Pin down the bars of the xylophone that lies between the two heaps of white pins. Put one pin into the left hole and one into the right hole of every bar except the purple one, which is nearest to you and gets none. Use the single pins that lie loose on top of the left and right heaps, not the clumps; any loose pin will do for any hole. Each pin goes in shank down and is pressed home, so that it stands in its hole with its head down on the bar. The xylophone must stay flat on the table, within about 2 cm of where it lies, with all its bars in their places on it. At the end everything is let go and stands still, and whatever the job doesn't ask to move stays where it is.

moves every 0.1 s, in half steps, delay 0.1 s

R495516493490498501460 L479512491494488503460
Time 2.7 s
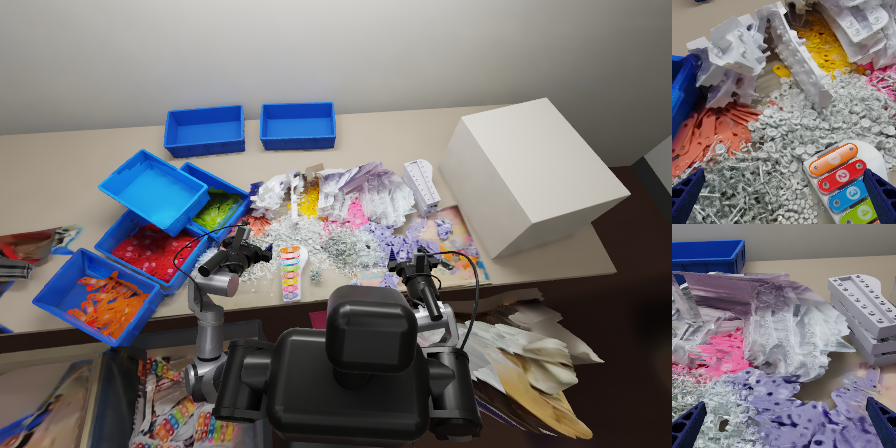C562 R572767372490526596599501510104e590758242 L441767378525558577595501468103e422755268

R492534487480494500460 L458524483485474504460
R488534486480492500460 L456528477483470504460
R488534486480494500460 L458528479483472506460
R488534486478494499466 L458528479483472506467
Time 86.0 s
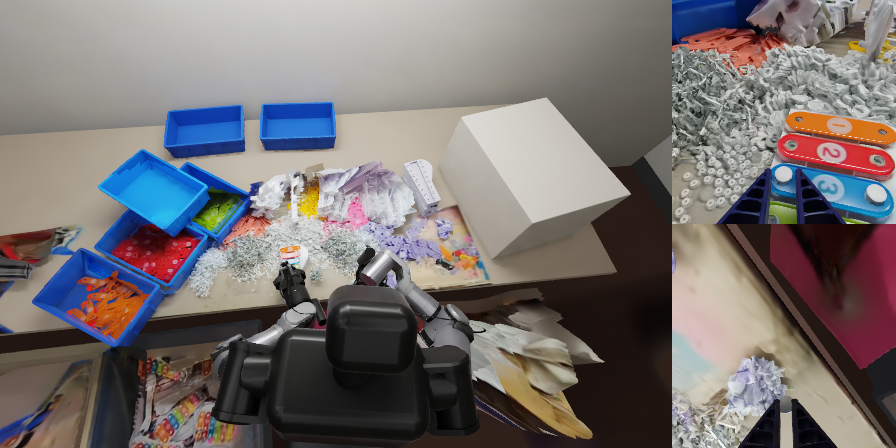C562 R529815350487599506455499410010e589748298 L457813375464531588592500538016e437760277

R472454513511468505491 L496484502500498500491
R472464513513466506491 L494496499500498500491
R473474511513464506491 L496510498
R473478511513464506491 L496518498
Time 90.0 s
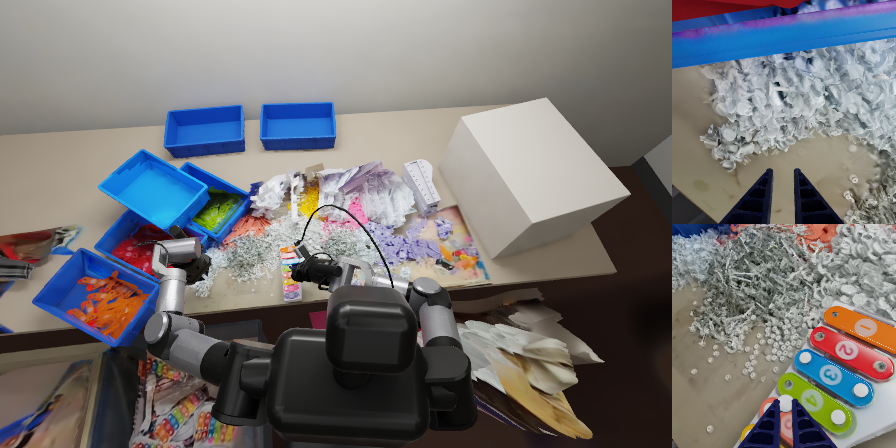C562 R466800366431560540564525573010e572737314 L384809356494600506553498585016e403727292

R475514507529480493491 L492518499
R475516507527482495491 L494516497
R487510507519490496491 L496510498
R493512505510494497491 L498508498
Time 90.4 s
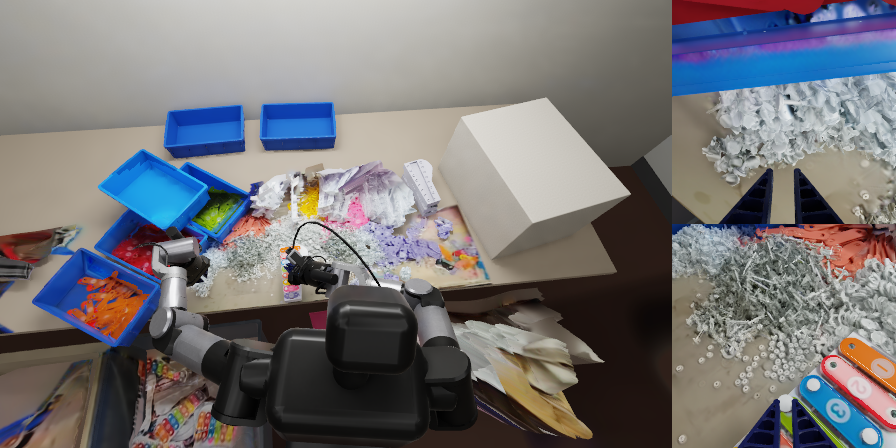C562 R461803367427554542554507584010e567738313 L382812356494600504552499585016e405728295

R491514505508494497491 L498508500
R491512505508496497491 L498508500
R493508505506498499491 L498506500
R498510504 L500506498
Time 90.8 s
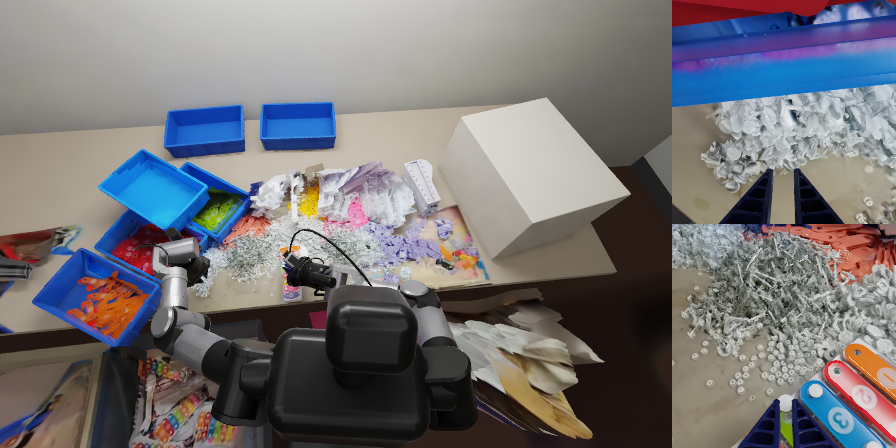C562 R459805368427553543551501586010e565739312 L381814356494600504552499585016e405728295

R498510504 L500506498
R498510502 L498508498
R500510502 L498510498
R502506502 L500506500
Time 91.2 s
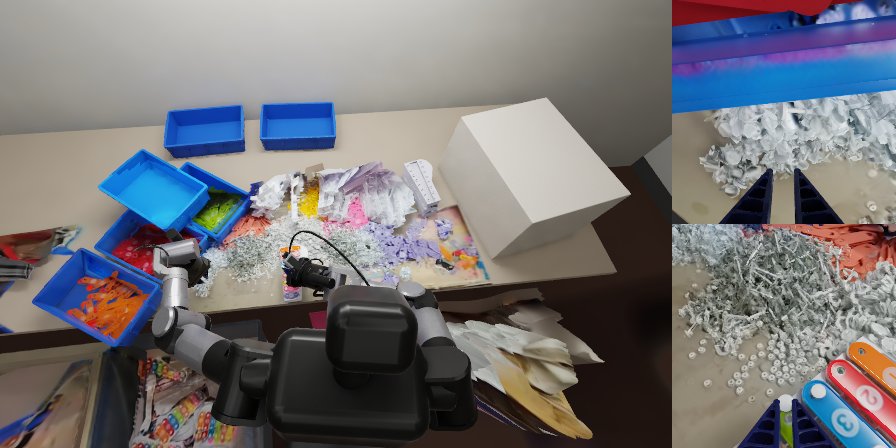C562 R458807368427553543551501586010e563740311 L381815356494600504552499585016e406729296

hold
hold
hold
R500502502 L498504500
R502508502 L498508498
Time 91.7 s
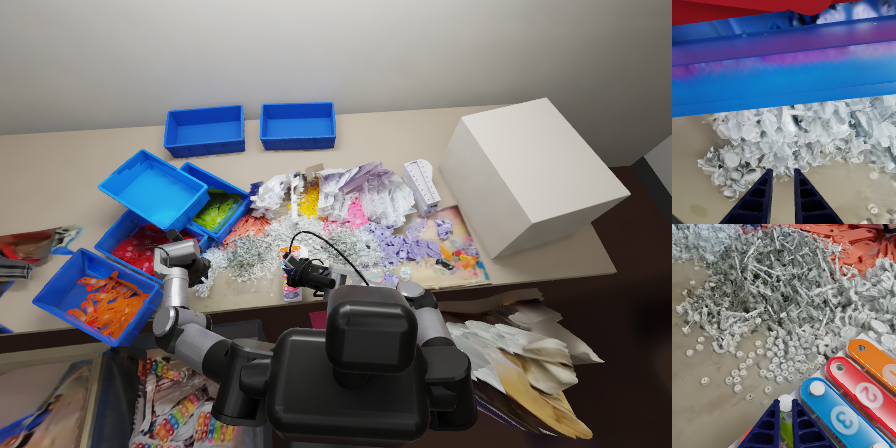C562 R458808368427553543551501586010e563740311 L381816356494600504552499585016e406729296

R504508500 L498508498
R502508500 L498510498
R500508502 L500512500
R500506500 L500510500
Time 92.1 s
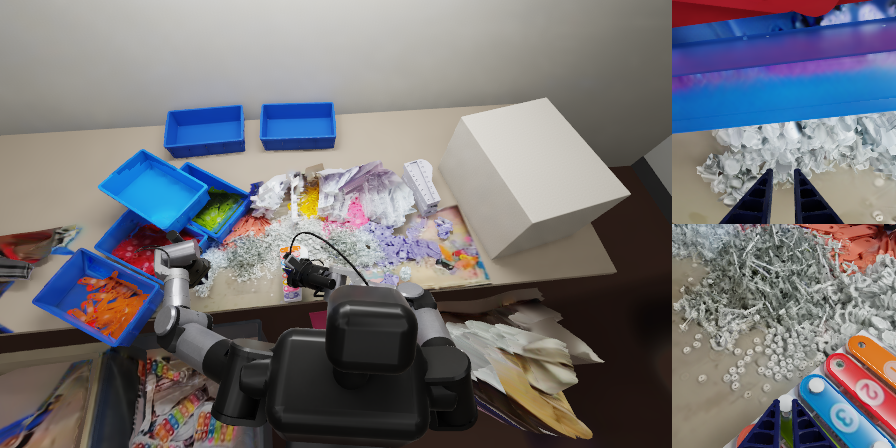C562 R459810368427553543551500586010e562740311 L381818355494600504552499585016e407729297

R500506502 L500508500
R498508502 L500508500
R500508502 L500506500498500500484
R500506502 L500502500498500500484
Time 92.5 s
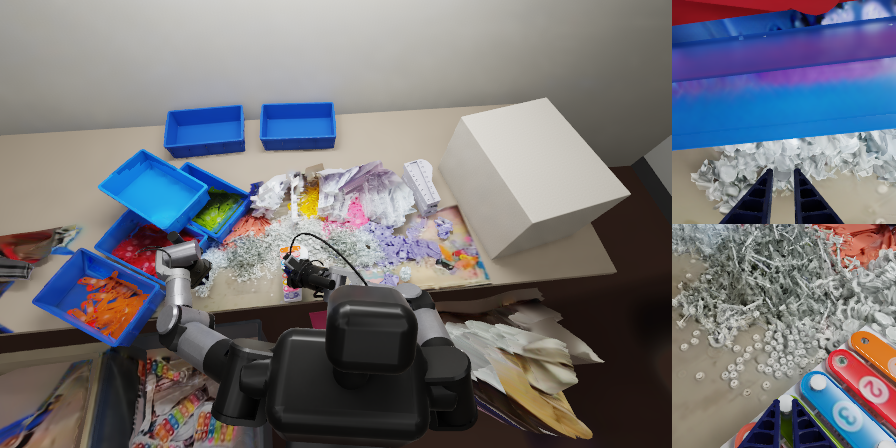C562 R458811368427553543551500586010e561741310 L381820355494600504552499585013e408730297

L500500500500500500491
L500500498500500500491
L500500498500500500491
hold
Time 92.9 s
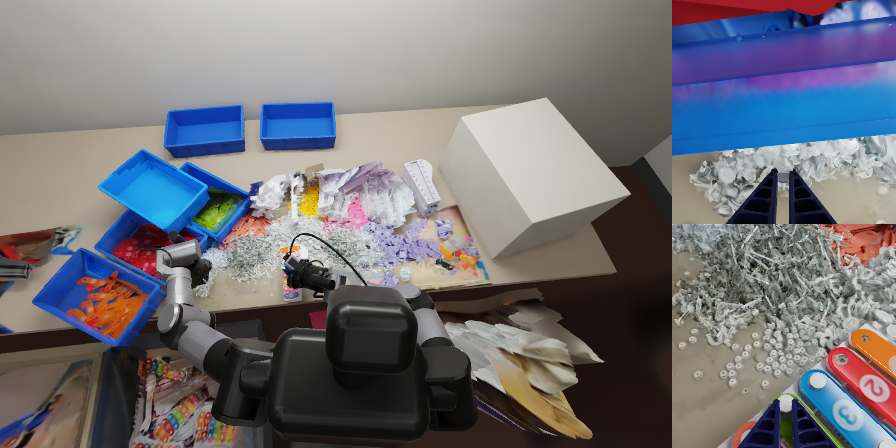C562 R458812369427553543551500586010e560741310 L381820356494600504552500585009e408730298

hold
R500500500502498500514 L500486498
R500500500502498500506 L502472500
R502490500 L511456507504504498491
R502478502 L521448511506506499491
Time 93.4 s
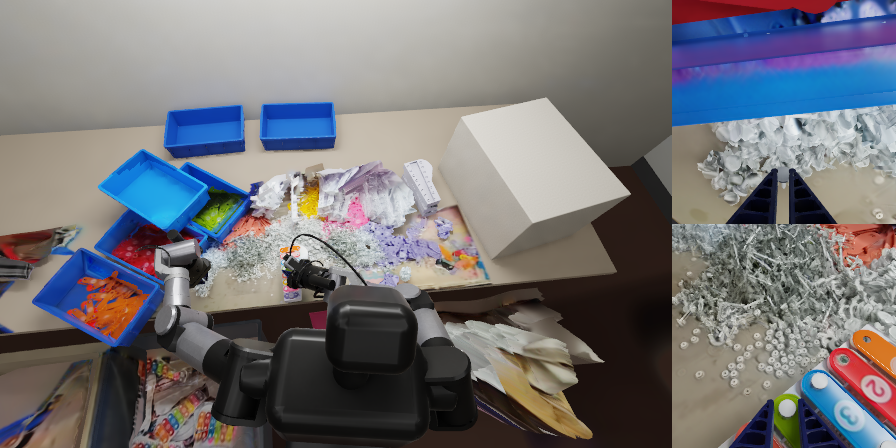C562 R458812368426553543550500586017e561741310 L382816355495600504552499585009e406729296

R498480500500500502490 L533448514514514500491
R498492500500500502491 L546450520522522499491
R500508500 L546460518524526501491
R500518500 L544468517524524503491
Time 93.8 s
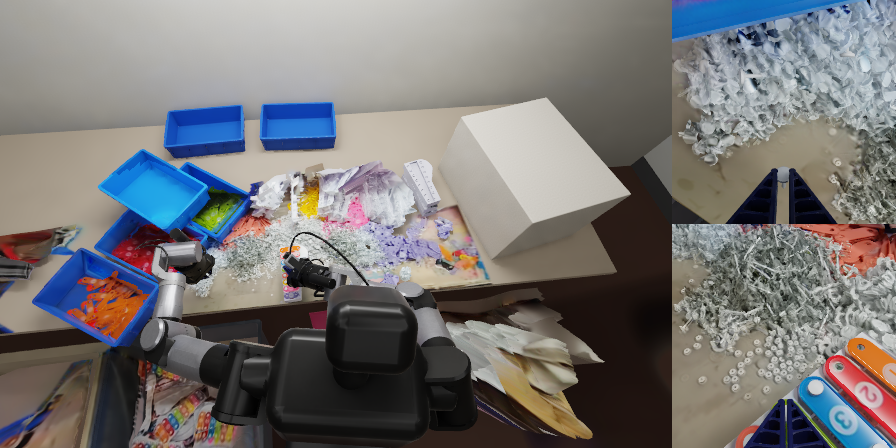C562 R458809369426552543550500586004e562740311 L389806358497599516561490578009e401728286

R500516496 L548474516524524503491
R502508498 L550476518524524503491
R506486499 L550478518524524505491
R510470499 L554480519526524505491
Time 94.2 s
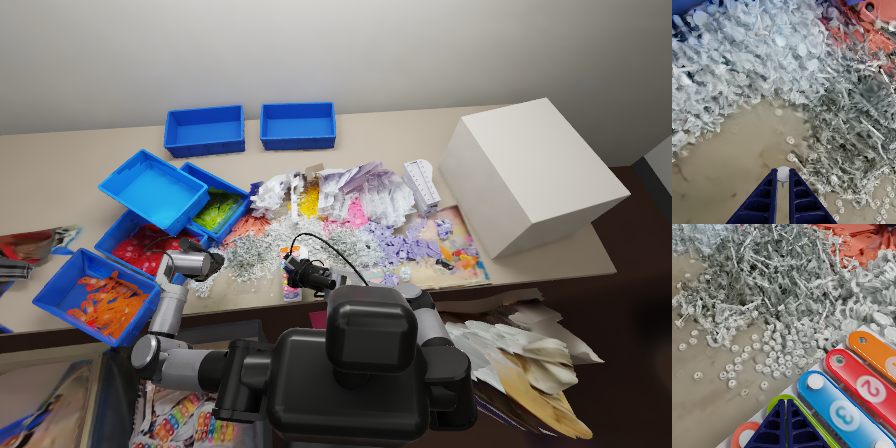C562 R459811369427552543551500586004e562740311 L399801362499594533574479564010e398728276

R528456505499500494512 L556486519524522505491
R545454507495500487512 L554488517522520505491
R534464504497500492507 L541492513516514502491
R538474503495498487500 L533494510512510503491e512520485
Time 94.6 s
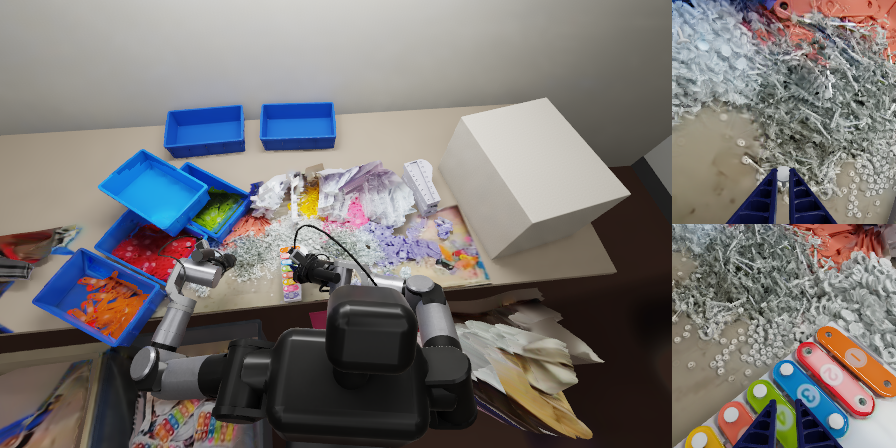C562 R466804370430558543552499586015e570734316 L409798366501588548583472548010e399731270

R556478505492500481500 L537494512515512506491e514524484
R567474516494500479500 L543492513516514504491
R536484502495498487500 L527496507510510503491
R539488507497500488500 L527498509512508503491
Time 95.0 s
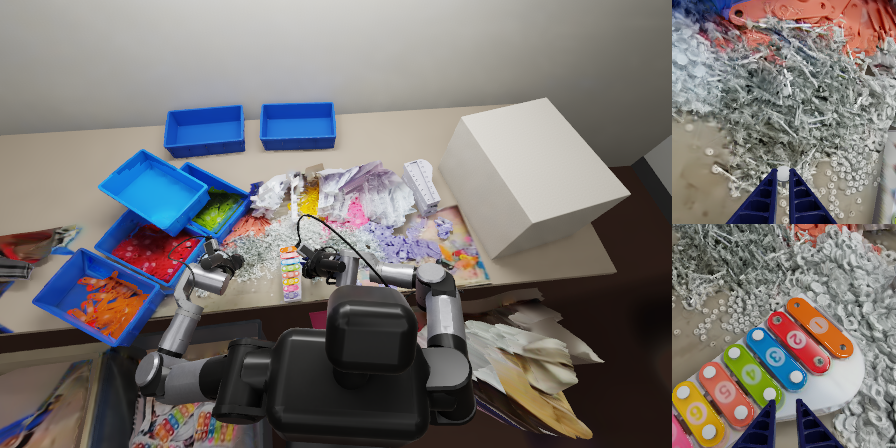C562 R477799372438568540552498585015e576724321 L416797368502583556587471539010e401735266

R558492505494500483500 L537498510513512506491
R571488515494502481500 L545498511515514506491
R541490507497500488500 L529498508510508503491
R541494507495500489500 L530500506510508503491
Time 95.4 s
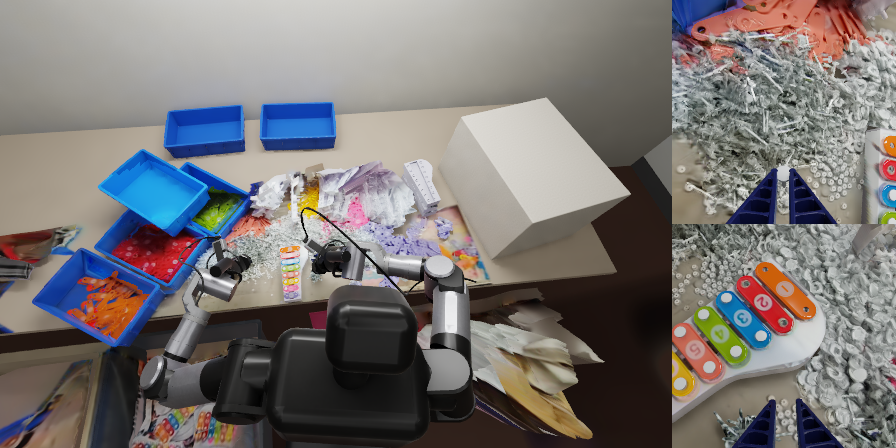C562 R489797374447576537553495585015e580717324 L422796371504577564591471530010e403738264

R560496507492500485500 L535498512515510506491
R573494517494502481500 L545502511515512506491
R543496509497500490500 L528500505510508503491
R545500507497500490500 L528500505509508505491
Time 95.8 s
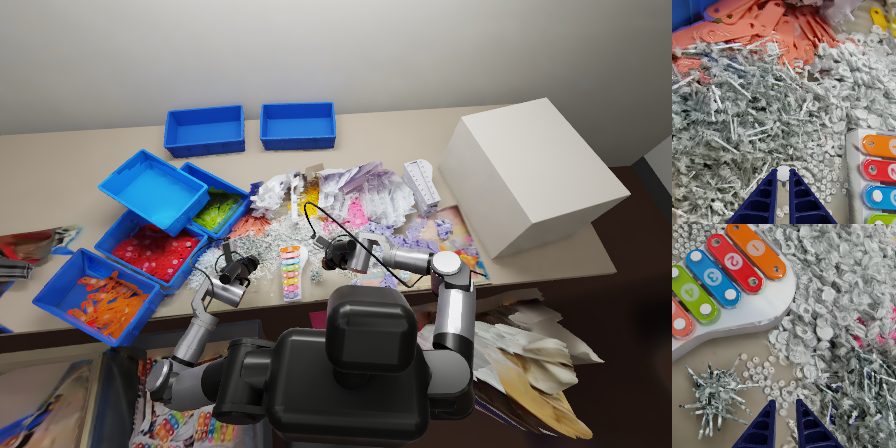C562 R500797375455583534552494585015e583711325 L428796373505571570594473521010e406741262

R561502509494502485500 L533502512515510508491
R571500515494502483500 L545504511515512506491
R545498511497502490500 L526502505509508505491
R547502510495502487500 L525502507511506505491
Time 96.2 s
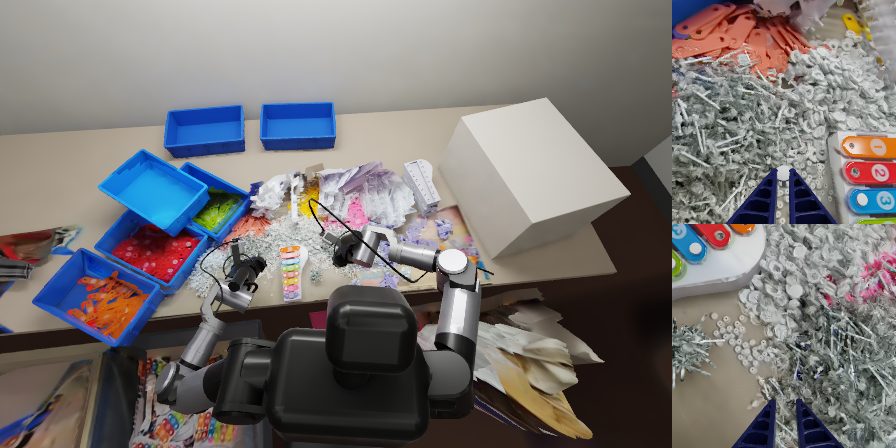C562 R512797377464588531552492585015e586708325 L434797375506564576596476513010e410745260

R561506509492500485500 L531502510515508508491
R575506517494502483500e512500497 L539508509515510508491
R549502512497502490500 L523506507509506505491
R543506507495502489500 L522508505509506505491
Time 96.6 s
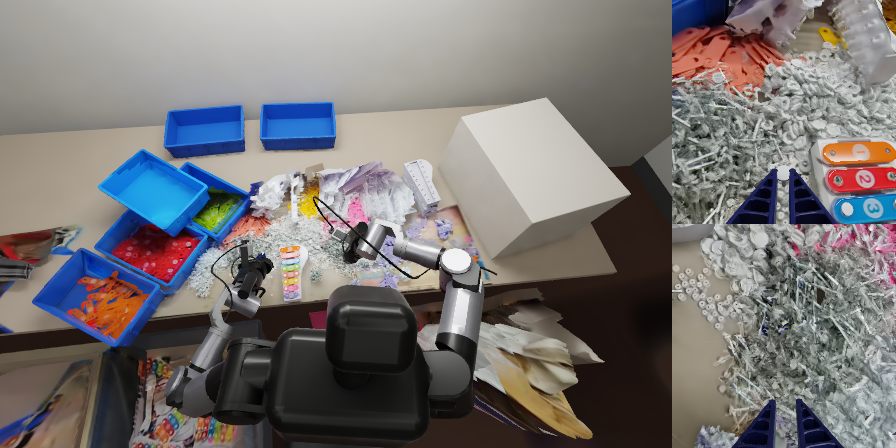C562 R524797379474593527552490585015e587707325 L440797377507557582598480505010e415749258

R561512509492502483500 L525504509515508508491
R573512515492502481500 L534510506515508508491
R543506509495502487500 L520508504509506505491
R543512509495502487500 L524512505511506507491
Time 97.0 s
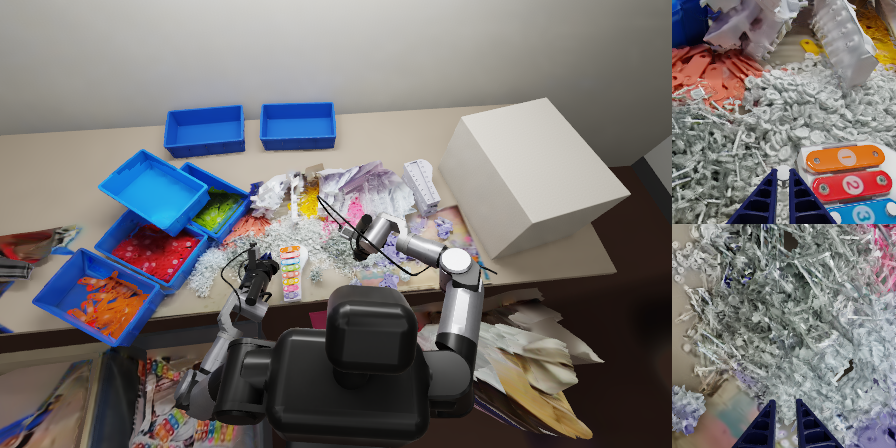C562 R535799381485596522551489585015e586706325 L445798379509549587599485498010e420753256

R557518509492502481500 L529512510519508512491e550528486
R557516511492504483500 L530514506513506508491
R543516509493502487500 L521516507511504507491
R547522510494502485500 L525514509515506510491
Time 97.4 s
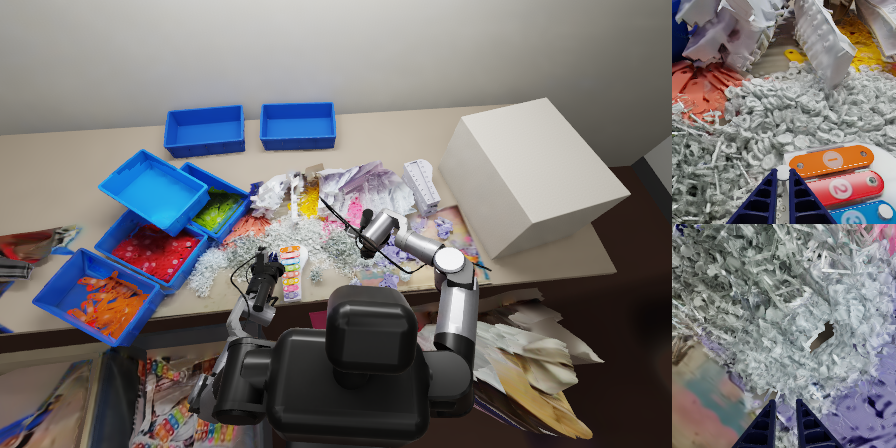C562 R545802382496598517551487585015e583707326 L450800380510540591599493493010e428757254

R532516506497502490500 L518514504509504505491
R526516503497502494500 L514514504506502503491
R526520503497500494500 L513512506505502505491
R522518503499502494500 L511510505
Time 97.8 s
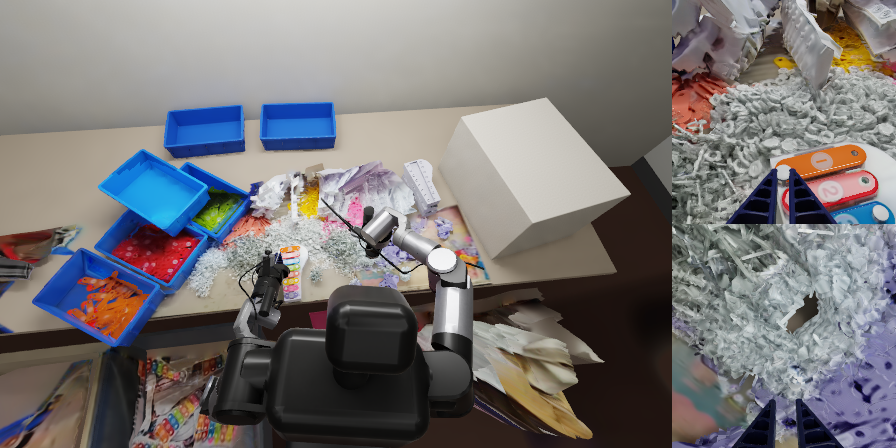C562 R552806384503599514550486585015e580709326 L454804381511534593599498489010e434760253

R516516502 L505508505504500502491
R512518501498500498500 L505508505
R512516501e493520495 L506510503
R508514501 L503506504
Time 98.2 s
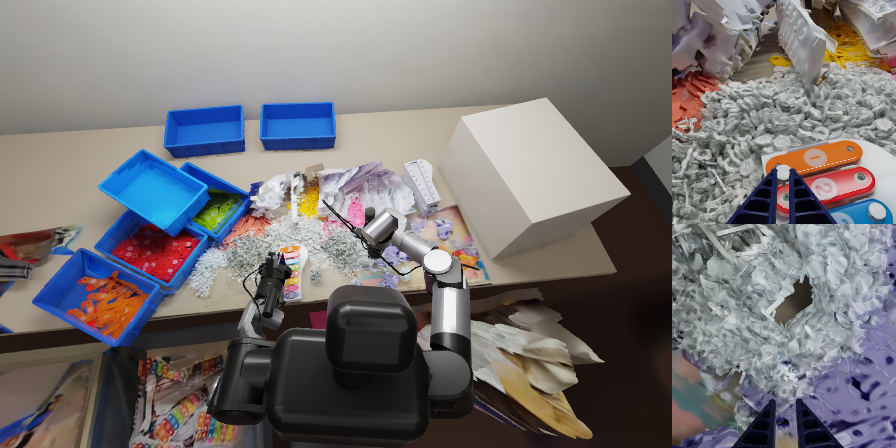C562 R555809384505599513550486585015e578712326 L456806382510533594599499489010e438761254

R504514498 L502506502
R502514498 L502506502
R504514500 L502506502
R504514500 L502506502
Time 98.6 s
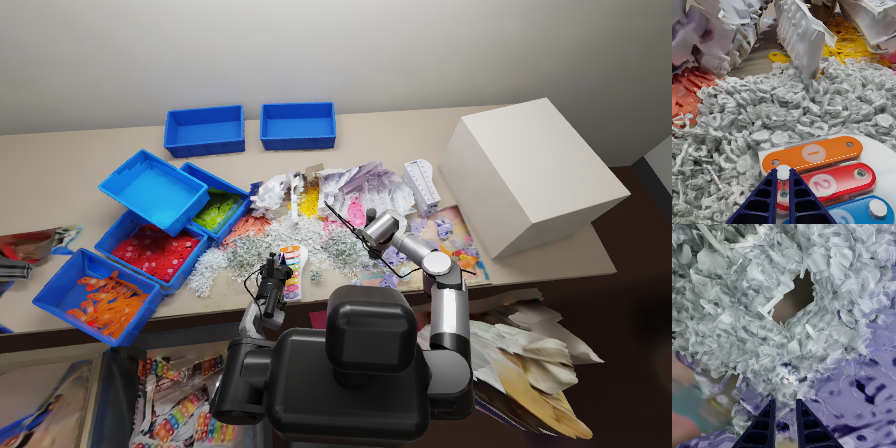C562 R556811384505599513550486585015e577714325 L456808382510532594599499489010e439762254

R502508500
R502504500
L500496502
L500496502
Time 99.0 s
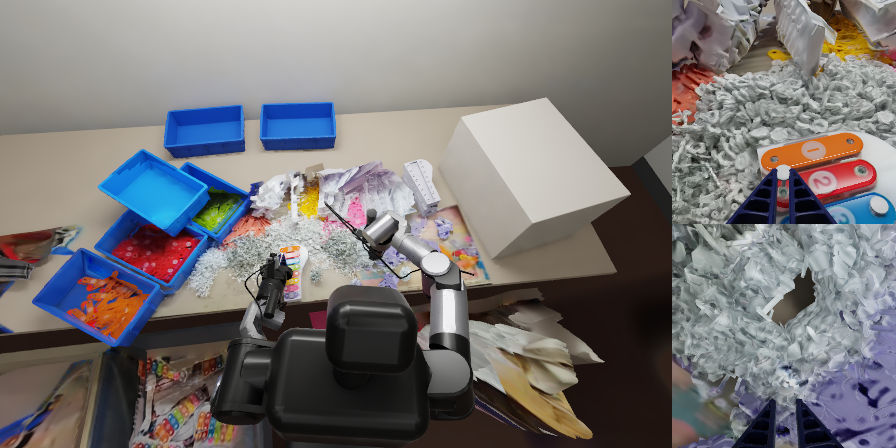C562 R556812384505599513551486585015e577715325 L456809382510532594599499489010e439762255

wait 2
R502506502 L500502500
R502510502 L500506498
R500512500 L498510496
R500512500 L498510496
R502512502 L498510498
